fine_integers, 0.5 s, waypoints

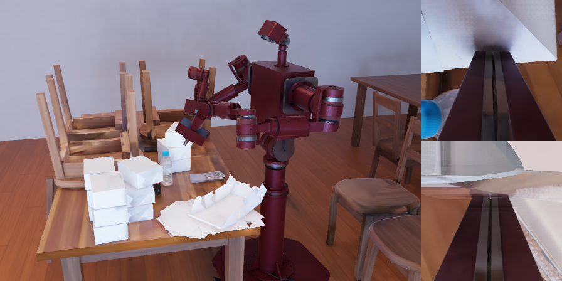R 333 -268 220, 32 23 -92, 85 -49 17, 0. L 427 -104 216, 9 -68 -73, -75 43 -50, 0. Camera 949 1677 903, -32 -88 -34, -94 34 0
33310,-26822,22039,-26128,-15628,-6202,0,42655,-10398,21626,11811,-24625,10265,0

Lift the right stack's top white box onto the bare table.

32888,-24378,22466,-26061,-15639,-6252,0,42250,-7972,22068,11927,-24737,10278,0
